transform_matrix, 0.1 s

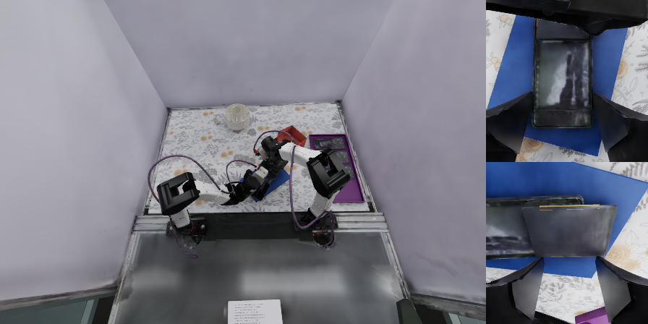R 259 -152 30, 14 9 -99, 74 -67 4, 65. L 195 -53 24, 60 -54 -59, -67 -74 0, 76. Camera -179 -20 952, 49 4 -87, -3 -100 -6
right matrix: 0.662 0.737 0.135 0.259 0.732 -0.675 0.093 -0.152 0.160 0.037 -0.986 0.030; gripper: 0.065
left matrix: 0.437 -0.669 0.602 0.195 -0.392 -0.743 -0.542 -0.053 0.809 0.000 -0.587 0.024; gripper: 0.076

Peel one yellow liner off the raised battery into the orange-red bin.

right matrix: 0.662 0.737 0.136 0.261 0.732 -0.675 0.094 -0.151 0.161 0.037 -0.986 0.029; gripper: 0.058
left matrix: 0.451 -0.669 0.591 0.194 -0.413 -0.743 -0.526 -0.049 0.791 -0.007 -0.612 0.018; gripper: 0.058
